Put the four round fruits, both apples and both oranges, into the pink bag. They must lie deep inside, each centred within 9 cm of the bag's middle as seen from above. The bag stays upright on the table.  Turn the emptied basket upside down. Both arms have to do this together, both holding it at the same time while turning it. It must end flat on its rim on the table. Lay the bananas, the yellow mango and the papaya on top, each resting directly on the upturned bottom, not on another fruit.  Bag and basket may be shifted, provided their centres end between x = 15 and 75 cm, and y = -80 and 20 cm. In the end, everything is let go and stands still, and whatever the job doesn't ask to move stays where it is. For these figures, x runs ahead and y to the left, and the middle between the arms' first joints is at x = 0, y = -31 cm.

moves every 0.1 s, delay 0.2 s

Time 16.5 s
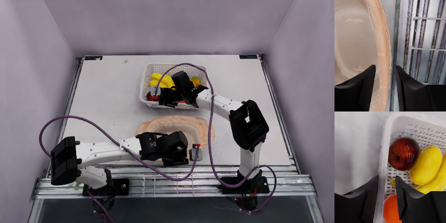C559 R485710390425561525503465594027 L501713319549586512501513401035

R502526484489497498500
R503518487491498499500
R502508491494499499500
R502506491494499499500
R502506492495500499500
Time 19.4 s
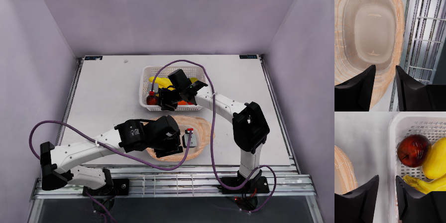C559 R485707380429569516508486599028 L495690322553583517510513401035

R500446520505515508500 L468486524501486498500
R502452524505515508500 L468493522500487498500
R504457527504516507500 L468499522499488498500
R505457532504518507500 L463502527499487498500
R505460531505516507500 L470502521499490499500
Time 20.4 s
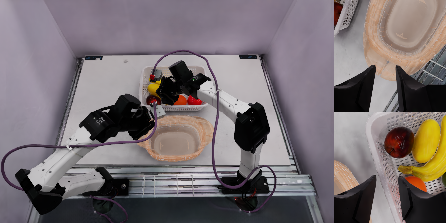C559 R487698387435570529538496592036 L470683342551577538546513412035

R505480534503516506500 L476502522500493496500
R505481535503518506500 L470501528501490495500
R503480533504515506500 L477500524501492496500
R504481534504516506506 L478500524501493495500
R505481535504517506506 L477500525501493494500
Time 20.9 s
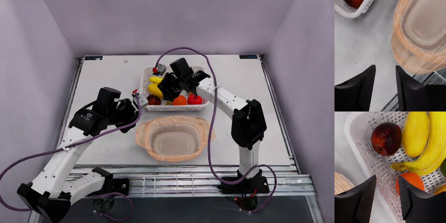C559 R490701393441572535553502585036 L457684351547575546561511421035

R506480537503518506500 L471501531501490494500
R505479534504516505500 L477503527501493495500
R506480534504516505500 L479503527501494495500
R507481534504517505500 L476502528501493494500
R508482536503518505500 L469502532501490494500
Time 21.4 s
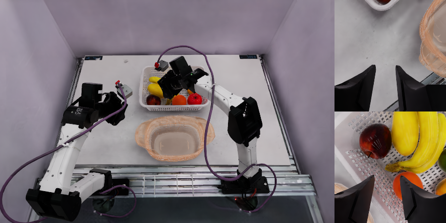C559 R491703398446574540565507576042 L446684359543572554572508431035

R506481533504516505500 L476501528501492495500
R507481533504516505505 L477499528502493495500
R508482533503517505505 L475496530503492494500
R509482536503518505500 L469494534504490494500
R507482533504516504500 L473493532504491495500
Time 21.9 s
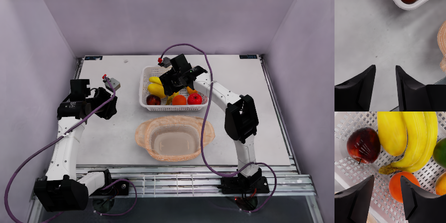C559 R493705404452576543576511564044 L435686368539570559581504442035

R508483531504516504500 L478490530505493495500
R509482530504515504500 L482488527505494495500
R508481530504515504500 L482489525504494495500
R508481530505514504500 L483490523504494496500
R507481528505512504500 L486491520503495496500
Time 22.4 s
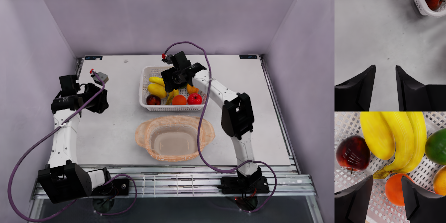C559 R495708409459579545585515551046 L425687376535568564588501452035

R507480525506510504500 L490491517503496496500
R506479526506510504505 L494491514503497497500
R506479527506510503505 L497491512503498497500
R506480529506511503500 L498492510502499498500
R507482528506511503500 L498492509502499498500
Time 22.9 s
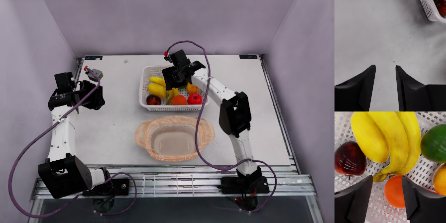C559 R497709412463581546589517543049 L421687380532567567590500457035

R508483526506511503500 L498492509502499498500
R507481524507509503500 L498492509502499498500
R505478523508507503500 L498494508
R504476521509506503500 L498496505
R504476521509505503500 L499499502
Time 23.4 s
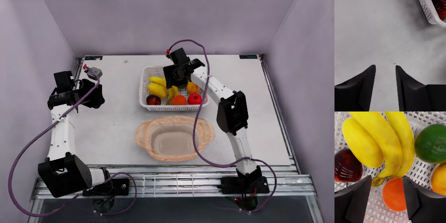C559 R498710415466582546592518535051 L421686381533566568590499457035

R504477520509504503500
R503477520509504503500
R502479518508503503500
R500483514507502502500
R500489511505501502500
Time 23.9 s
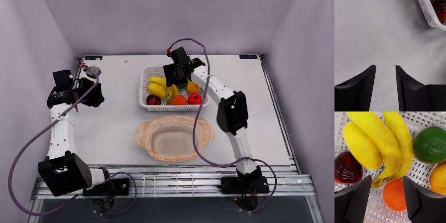C559 R498708416467581549593518533051 L421685382533565569591499458035

R499494506503501501500
R499497503
R498498501
R497499499
R498499499
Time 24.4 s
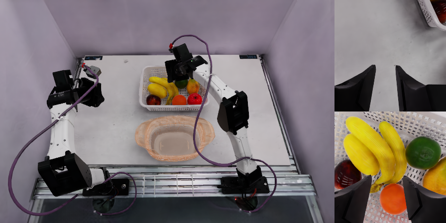C559 R500705421468578554593517531051 L421685382533565569591499458035

R498500498
R498500498
R498500498
R499501498
R499501498
R499501498
R499501498
R499501498
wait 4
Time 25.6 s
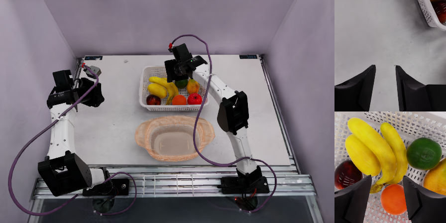C559 R499704421467577554593518531051 L421685382533565569591499458035

R499510497501500497500
R499519494502500494500
R498531492503500491500
R498534491505501489500
R499528498508501489500
R501522503510501490500
R502516508509501493500
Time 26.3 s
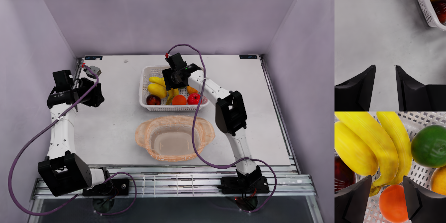C559 R497717416474581552594510531051 L421685382533565569591499458035

R504517508507501495500
R504518507505500497500
R503521504503499498500
R501520502
R500519502
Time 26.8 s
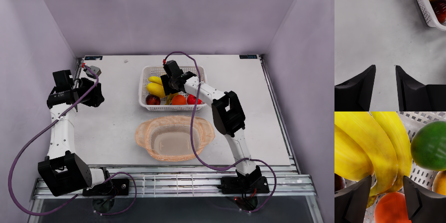C559 R497724417480579558595502530051 L421685382533565569591499458035

R500516502
R501516501
R501518501499499497500
R501520501499499497500
R501519501499499497460
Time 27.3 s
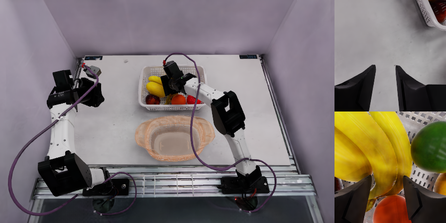C559 R497725418479577560595502530051 L421685382533565569591499458035

R501519500499499497460
R502521498498498497460
R505522496496499496469
R505522495496499496469
R505522495496499496469
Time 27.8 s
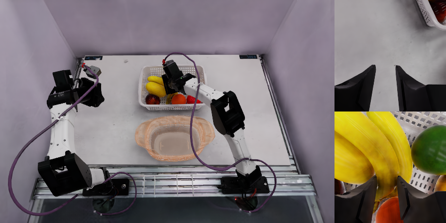C559 R496724419479576562595503530031 L421685382533565569591499458035

R503512499496499496490
R501503502496499496490
R501496502496499496490
R503489499496499496490
R505485495497499497490
R506482493498499498490
R506484494
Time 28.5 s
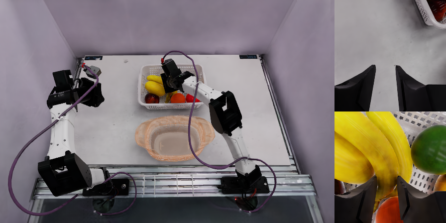C559 R495724421480577561595502530031 L421685382533565569591499458035

R505484495
R505484495
R505484495
R505484495
R505484495
R505484496
R503483497
R502484499
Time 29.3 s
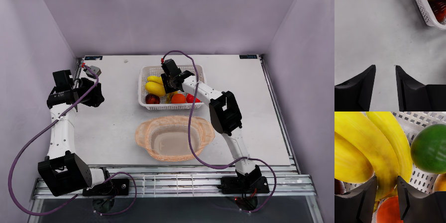C559 R496724420481579559595501531031 L421685382533565569591499458035

R500485502
R498488505503500502490
R498491506503500502490
R498495506
R498498506
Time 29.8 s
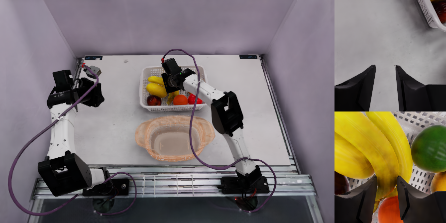C559 R497721418481580557595500532031 L421685382533565569591499458035

R498498506
R498498505
R498498505
R498498505
R498498504
R498499503
R499500502
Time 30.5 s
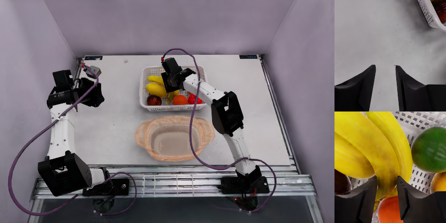C559 R497720418480579558595500532031 L421685382533565569591499458035

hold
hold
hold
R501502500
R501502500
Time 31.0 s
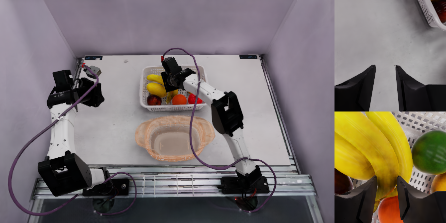C559 R496720419479578559595501532031 L421685382533565569591499458035

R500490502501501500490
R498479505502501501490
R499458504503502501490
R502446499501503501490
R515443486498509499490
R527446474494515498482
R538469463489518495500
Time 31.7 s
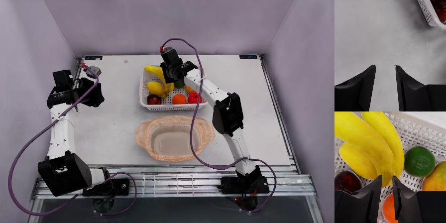C559 R494702424476571567595503531009 L421685382533565569591499458035

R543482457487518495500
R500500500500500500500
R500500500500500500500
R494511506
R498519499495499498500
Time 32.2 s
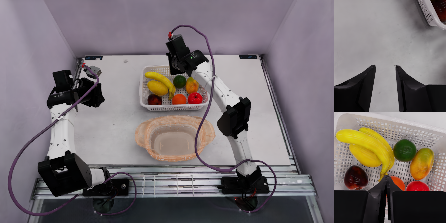C559 R501683419484568571598504519000 L421685382533565569591499458035

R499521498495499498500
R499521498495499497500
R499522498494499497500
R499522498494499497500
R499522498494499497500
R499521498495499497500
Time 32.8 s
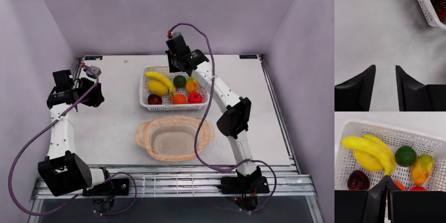C559 R500681420482566573598505519000 L421685382533565569591499458035

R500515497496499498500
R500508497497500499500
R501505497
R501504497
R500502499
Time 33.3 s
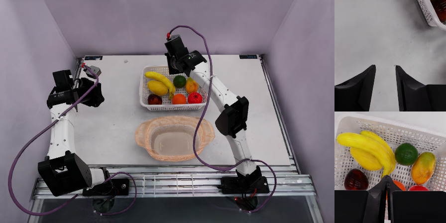C559 R500685420484569570598504519000 L421685382533565569591499458035

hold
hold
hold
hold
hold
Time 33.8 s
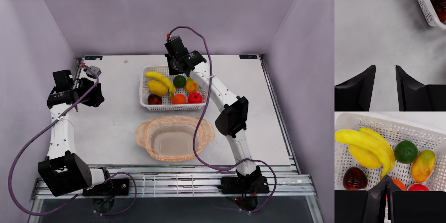C559 R500687420484570569598503519000 L421685382533565569591499458035

hold
R497501502501496502540
R495503505502493503540
R491508509504487506540
R487505512506481508513
R484496516510477511509
R480482519513474514500
